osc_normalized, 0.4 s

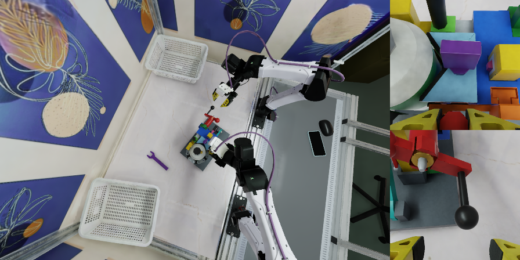R 276 -217 162, 35 72 -60, 90 -44 0, 43. L 238 27 193, 66 -23 -72, -31 -95 3, 16. Camera 293 115 847, 8 -22 -97, -95 -31 -1

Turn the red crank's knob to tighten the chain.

[0.042, 0.058, -0.058, 0.000, -0.002, -0.011, 0.05, 0.010, 0.022, -0.001, 0.001, 0.000, 0.010, 1.00]
